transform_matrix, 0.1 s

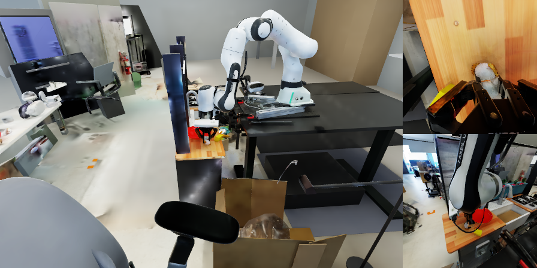R 546 184 15, 0 0 -100, 99 -11 0, 30. Camera 590 1349 701, -1 -88 -48, -100 3 -3
matrix: 0.108 0.994 -0.001 0.546 0.994 -0.108 -0.004 0.184 -0.005 -0.001 -1.000 0.015; gripper: 0.030

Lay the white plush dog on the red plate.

matrix: 0.089 0.996 -0.001 0.548 0.996 -0.089 0.003 0.177 0.003 -0.002 -1.000 0.037; gripper: 0.000
